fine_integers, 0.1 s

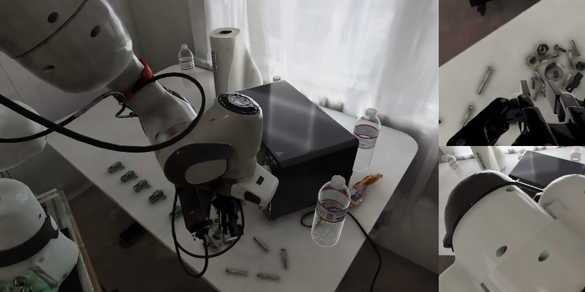R 369 -166 68, -12 9 -99, 25 97 6, 27. Camera 190 -541 647, 35 70 -62, 86 -51 -9
36863,-16621,6762,-3769,-29871,-1178,2669

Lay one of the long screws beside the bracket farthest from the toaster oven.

38859,-20637,6063,-6294,-28961,-1304,2602
